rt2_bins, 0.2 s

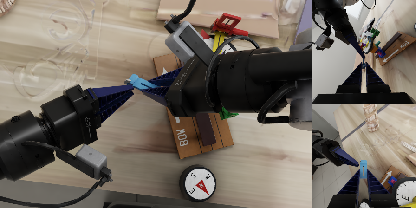R 266 170 215, 7 73 -68, 82 -43 -38, 21. L 252 204 213, 53 -83 -19, -47 -10 -88, 13. Camera 126 220 847, 17 -10 -98, 9 -99 12

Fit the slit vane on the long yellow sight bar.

0 128 128 128 128 128 128 255 125 132 129 128 128 128 226
